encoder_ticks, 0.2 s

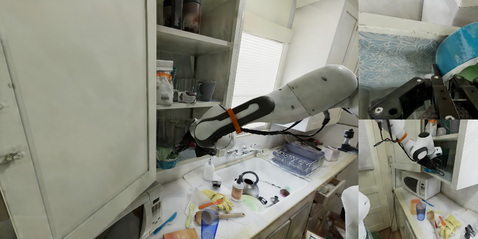R joints 20 2 -11 -127 30 170 -16, 676 78 584, 63 16 -76, -1 98 20, 10. Camera 225 563 943, 64 -72 -26, -74 -67 5
2272,2070,1919,601,2385,3980,1864,10

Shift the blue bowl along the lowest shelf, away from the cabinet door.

2267,2066,1894,623,2308,3957,1949,0
